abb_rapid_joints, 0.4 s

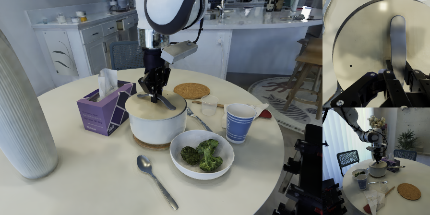R joints 5 26 1 -108 -1 135 7, 636 68 147, 1 0 -100, 2 100 0, 21. Camera 302 503 435, 50 -70 -51, -82 -57 -3
MoveAbsJ [5.4,26.1,0.7,-107.6,-0.8,134.6,6.8], vmax, fine, tool0;
g_MoveTo 21.2;

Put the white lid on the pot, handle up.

MoveAbsJ [5.6,26.4,0.2,-105.7,-0.9,130.8,6.7], vmax, fine, tool0;
g_MoveTo 0.0;
